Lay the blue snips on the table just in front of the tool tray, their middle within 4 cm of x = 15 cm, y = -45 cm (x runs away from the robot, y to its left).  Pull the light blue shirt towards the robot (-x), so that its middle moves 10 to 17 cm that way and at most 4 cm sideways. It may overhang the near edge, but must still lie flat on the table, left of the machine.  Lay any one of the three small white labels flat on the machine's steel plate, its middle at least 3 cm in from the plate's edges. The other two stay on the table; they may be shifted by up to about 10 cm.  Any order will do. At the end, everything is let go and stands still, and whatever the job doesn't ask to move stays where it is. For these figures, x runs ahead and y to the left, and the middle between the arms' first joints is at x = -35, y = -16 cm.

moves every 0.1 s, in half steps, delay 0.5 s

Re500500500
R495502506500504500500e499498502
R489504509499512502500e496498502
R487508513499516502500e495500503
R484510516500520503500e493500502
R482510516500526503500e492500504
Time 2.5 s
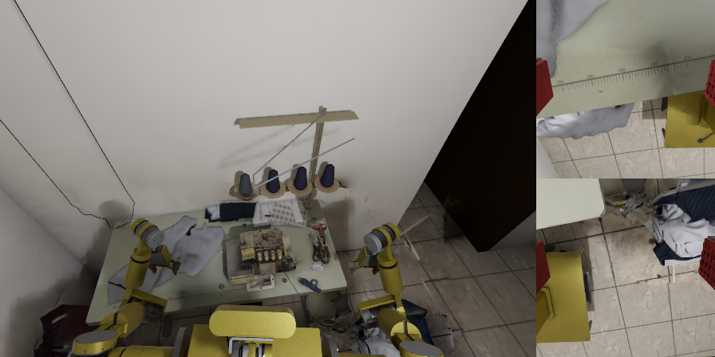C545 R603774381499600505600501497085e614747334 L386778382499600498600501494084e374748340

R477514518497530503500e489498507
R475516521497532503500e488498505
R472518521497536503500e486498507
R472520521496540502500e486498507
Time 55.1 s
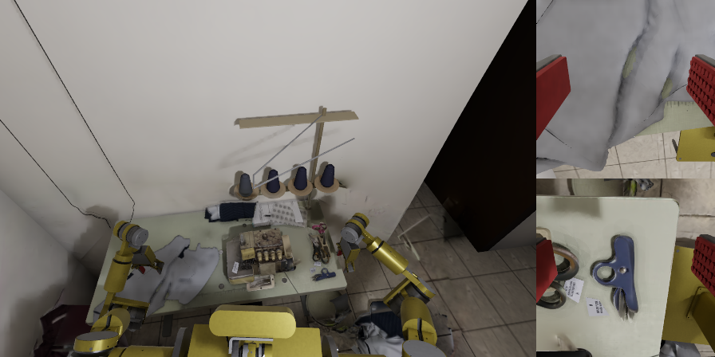C545 R588790400500600500517500401079e632724343 L366788388500600500600500497069e358748331

done
